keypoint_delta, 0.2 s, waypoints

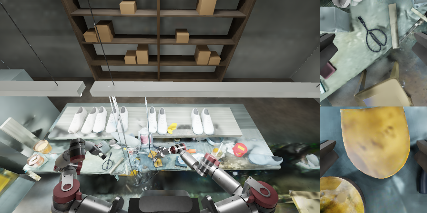R -52 1278 541, -48 84 24, 43 -1 90, 81. L -434 991 440, 2 96 27, 75 17 -64, 82. Camera 1292, 1 73 68, 100 -1 0

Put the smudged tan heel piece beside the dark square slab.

R501480499498501496502501504 L500500500
